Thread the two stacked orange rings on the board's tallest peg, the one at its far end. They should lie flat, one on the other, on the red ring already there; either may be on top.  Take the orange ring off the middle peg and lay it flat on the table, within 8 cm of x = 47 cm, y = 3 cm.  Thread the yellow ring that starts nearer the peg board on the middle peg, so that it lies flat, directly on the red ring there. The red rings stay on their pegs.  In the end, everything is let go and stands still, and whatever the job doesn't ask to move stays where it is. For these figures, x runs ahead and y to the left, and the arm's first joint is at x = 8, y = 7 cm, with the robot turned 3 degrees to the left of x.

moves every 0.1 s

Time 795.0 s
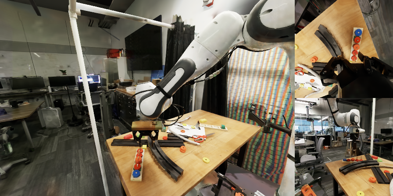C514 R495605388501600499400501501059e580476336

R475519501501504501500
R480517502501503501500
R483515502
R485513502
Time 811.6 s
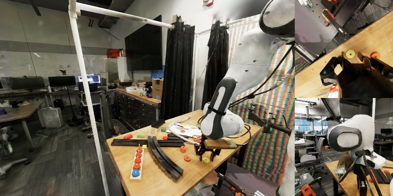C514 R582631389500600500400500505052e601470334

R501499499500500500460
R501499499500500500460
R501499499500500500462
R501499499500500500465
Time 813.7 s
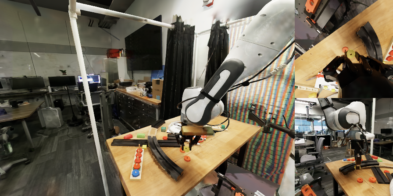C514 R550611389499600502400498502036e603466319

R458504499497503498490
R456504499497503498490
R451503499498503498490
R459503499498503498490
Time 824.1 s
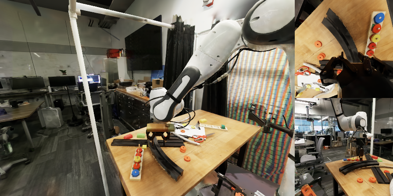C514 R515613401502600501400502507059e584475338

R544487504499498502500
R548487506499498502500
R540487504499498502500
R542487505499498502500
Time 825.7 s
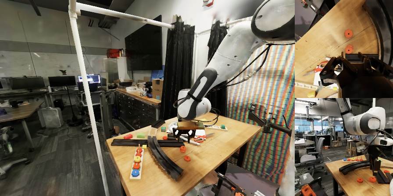C514 R556618412502600501400502506059e595472338

R502511499499498502500
R502510499
R502508500
R502505500
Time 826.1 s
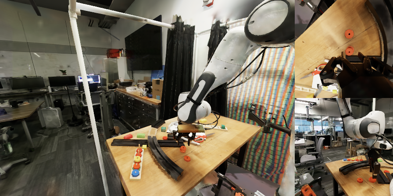C514 R556622411502600501400502506059e594473341

R502504500
R502504500
R501504500
R501502500
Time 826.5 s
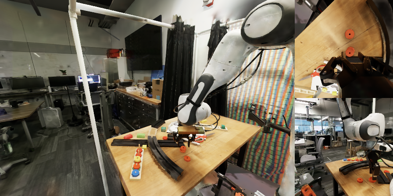C514 R556625411502600501400501506059e593474342

hold
R501498501
R501496501
R501496501
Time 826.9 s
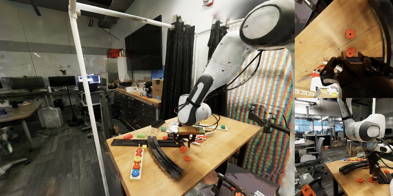C514 R556626411501600500400501506059e593474343

R500496501
R499496500
R498496499
R498496499
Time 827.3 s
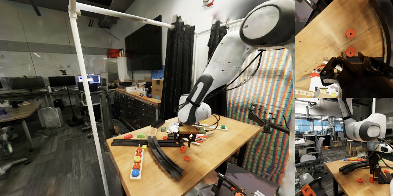C514 R556625412500600500400500505059e593474343

R499497499
R500497499
R501498499
R502499498
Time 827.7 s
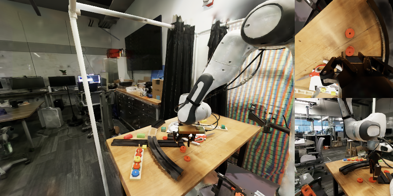C514 R556624412500600501400500504059e593474343

R502500498
R501500498
R501500498
hold
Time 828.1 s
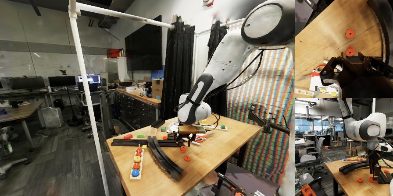C514 R556624412500600500400500505059e593474343

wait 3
R500504500
R500507500
R500508501
R500511501
R499514501
R499514502
R499513502
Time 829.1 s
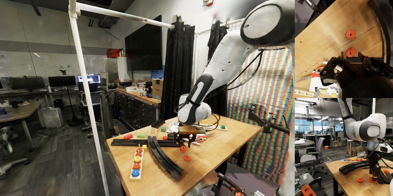C514 R557625411501600499400501505059e593474343

R499512503
R498510504
R498509505
R498509505
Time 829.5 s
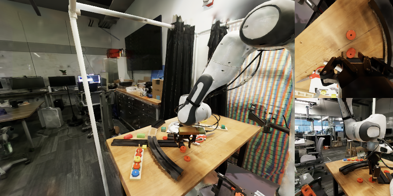C514 R557626411501600499400501505059e593474343

R498509505
R498509504
R499507503
R499504503
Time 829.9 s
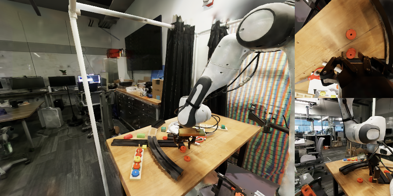C514 R556628411500600500400500505059e592475345

R499500503
R499498502
R500497502
R500498500500500500460
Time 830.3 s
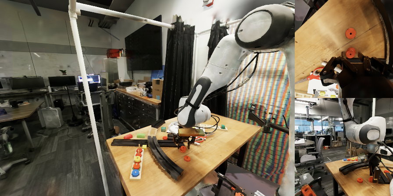C514 R556629412500600500400500505059e592476346

R501499499500500500460
R501500499500500500460
R501500499500500500460
R501500499500500500462
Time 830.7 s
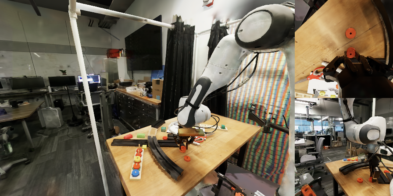C514 R556628412500600500400500505037e592476346

R501500499500500500464
R501500499500500500464
R501500499500500500464
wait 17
R501492499
R500484499
R500465499
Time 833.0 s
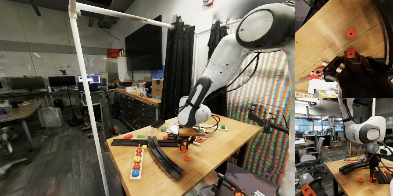C514 R556628412500600500400500505037e592476345

R499447500
R480441499
R462441497
R448457496
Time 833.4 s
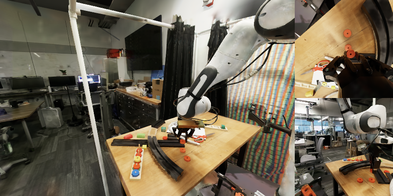C514 R552614412499600501400499504037e596471336

R440474495
R440488497
R454496500
R455500504498502498490
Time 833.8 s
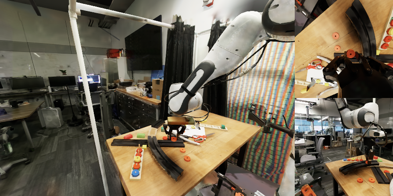C514 R538608409498600501400498503037e594471333

R453502506498502498490
R447502506498502498490
R454502506
R452502505
